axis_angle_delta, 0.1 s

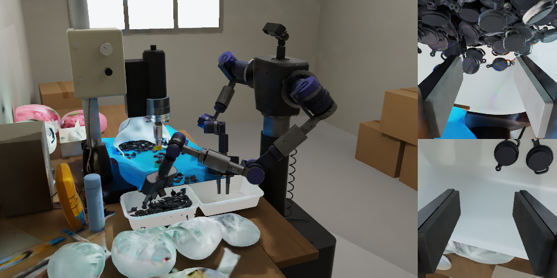R 331 209 87, 18 47 -87, -98 -3 -22, 36. L 671 187 104, 25 -43 -86, 87 50 0, 36. Camera 935 1678 930, -32 -88 -34, -94 34 0

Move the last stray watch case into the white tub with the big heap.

right position: 0.0 0.0 1.3; rotation: 0.98 -0.12 0.17 0.2; gripper: 3.5
left position: 0.0 0.0 0.9; rotation: -0.68 -0.44 0.59 0.2; gripper: 3.5
